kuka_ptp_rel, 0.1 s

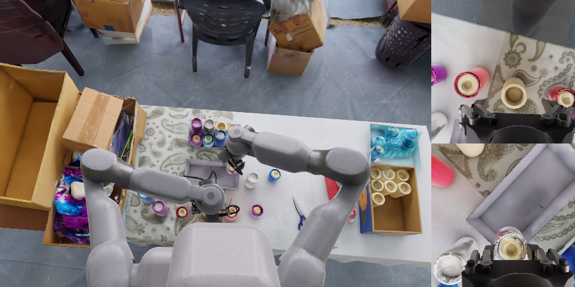R joints 34 56 -89 97 11 -20 -64, 444 -102 99, 0 0 -100, 74 67 0, 50. L joints -16 -68 70 -122 19 23 86, 246 -6 139, 0 0 -100, -21 98 0, 89. Camera 70 -21 1326, 36 0 -93, 2 -100 1

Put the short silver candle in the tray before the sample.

R: PTP_REL {A1 -0.47, A2 0.23, A3 -0.11, A4 -0.47, A5 -0.20, A6 0.20, A7 0.45}
R: GRIP(28.4)
